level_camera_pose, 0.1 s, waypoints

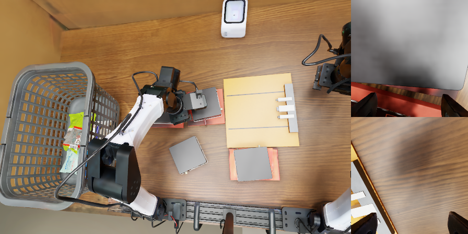R 285 746 231, 0 100 0, 95 0 -30, 64. L -164 818 206, 17 98 6, 23 2 -97, 57. Camera 858, -24 95 22, 97 24 0
R571687308500600500595500470064 L459704302517598506523502403057

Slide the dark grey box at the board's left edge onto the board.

R571687308500600500596500470063 L458706305512599502508501400068
